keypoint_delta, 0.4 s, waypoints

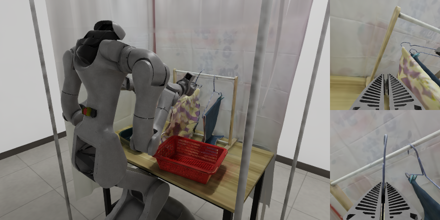R 187 345 1403, 48 10 87, 76 44 -47, 5. L 2 433 1467, 74 40 54, 66 -31 -68, 10. Camera 734, 0 34 94, 100 0 0

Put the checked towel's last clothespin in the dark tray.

R500500500503502498496498503 L467526477480523512487514501
